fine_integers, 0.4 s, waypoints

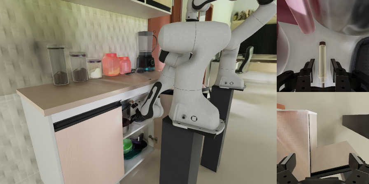R 329 -377 684, 1 1 -100, -100 0 -2, 85. L 526 165 24, 60 15 -79, 24 -97 0, 26. Camera -226 955 603, 63 -73 -29, -76 -65 0
32867,-37657,68357,-22137,22076,-93,8494,52556,16526,2363,-28755,-3479,-9918,2619

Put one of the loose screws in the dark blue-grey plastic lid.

32866,-37657,68357,-22138,22075,-93,8493,38675,12726,8471,-28361,260,-8679,2611
